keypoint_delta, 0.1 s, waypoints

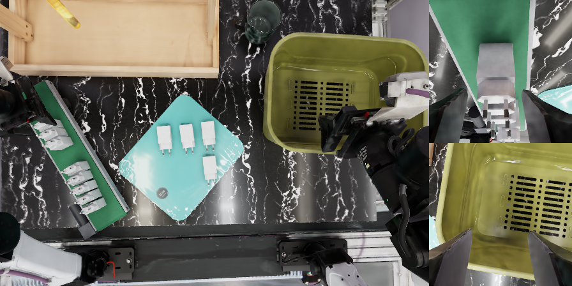R 253 459 55, -8 62 78, 99 0 10, 57. L -409 631 54, 2 100 -4, 90 0 43, 56. Camera 741, 4 100 1, 100 -4 0

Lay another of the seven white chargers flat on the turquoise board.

R500500500503500500494500499 L500518506505501494497499491
